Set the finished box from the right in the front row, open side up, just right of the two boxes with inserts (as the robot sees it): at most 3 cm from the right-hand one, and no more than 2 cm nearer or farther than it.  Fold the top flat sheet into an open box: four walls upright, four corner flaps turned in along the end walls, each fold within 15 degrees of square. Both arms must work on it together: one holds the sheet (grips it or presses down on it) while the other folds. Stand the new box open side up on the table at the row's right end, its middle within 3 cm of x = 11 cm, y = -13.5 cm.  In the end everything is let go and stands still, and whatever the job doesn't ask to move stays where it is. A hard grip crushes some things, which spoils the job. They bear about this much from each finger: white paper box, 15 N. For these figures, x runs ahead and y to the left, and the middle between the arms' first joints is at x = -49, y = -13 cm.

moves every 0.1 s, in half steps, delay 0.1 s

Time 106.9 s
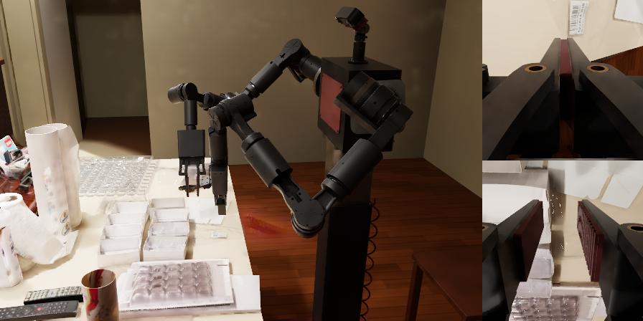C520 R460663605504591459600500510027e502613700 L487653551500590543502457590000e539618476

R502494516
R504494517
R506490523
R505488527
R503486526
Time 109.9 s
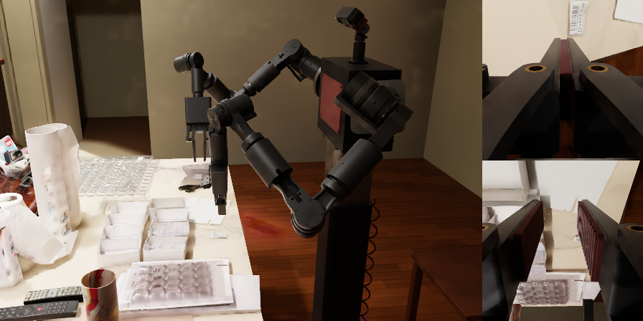C520 R464640627504591459600500509027e497613710 L487653551500590543502457590000e539618476

hold
hold
hold
hold
hold
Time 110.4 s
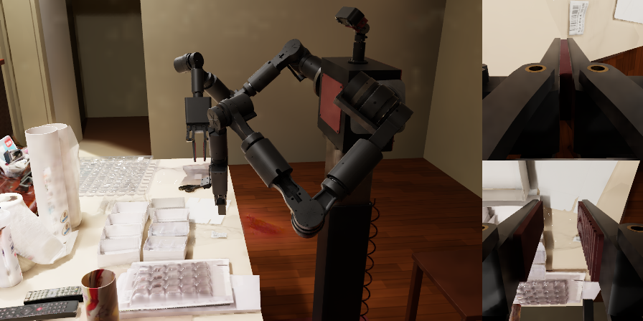C520 R464640627504591459600500509027e497613710 L487653551500590543502457590000e539618476

hold
hold
hold
hold
hold
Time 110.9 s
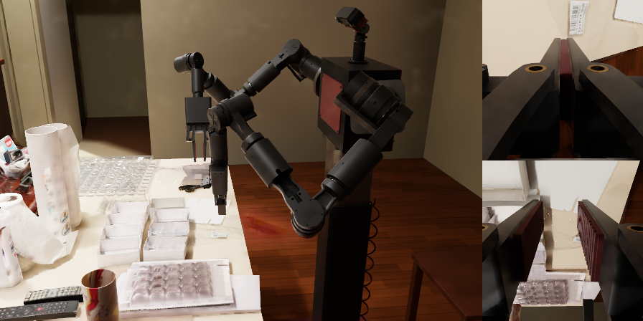C520 R464640627504591459600500509027e497613710 L487653551500590543502457590000e539618476

done
